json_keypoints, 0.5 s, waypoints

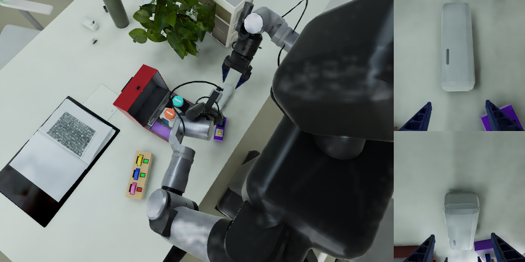R 290 -279 62, -2 42 -91, -100 -4 0, 61. L 285 -141 46, 3 -67 -74, -100 -5 1, 60. Camera 154 190 918, 15 -22 -96, -83 -56 0
{"right": {"points": [292.3, -329.1, 171.3, 330.7, -277.0, 62.5, 249.7, -280.3, 62.5]}, "left": {"points": [281.9, -60.3, 135.4, 245.3, -142.5, 46.6, 325.1, -138.7, 46.1]}}

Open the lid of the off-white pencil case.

{"right": {"points": [292.7, -328.5, 170.9, 332.2, -276.4, 62.1, 249.6, -279.9, 61.9]}, "left": {"points": [283.0, -85.8, 106.2, 246.3, -168.2, 17.5, 326.5, -164.4, 17.1]}}
